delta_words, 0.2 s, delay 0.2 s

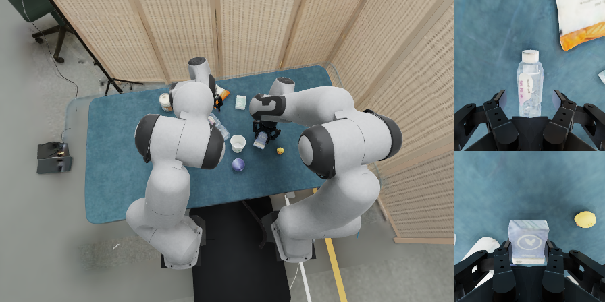R 169 1039 454, -17 93 -34, 89 0 -45, 44. L -79 1029 580, 12 98 -17, 81 1 59, 70. Camera 1114, 0 94 35, 100 0 0

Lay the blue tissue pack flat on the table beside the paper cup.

R right 4 down 49 away 6 tipaway 0 close 40 L right 1 up 1 near 1 tipaway 0 open 1
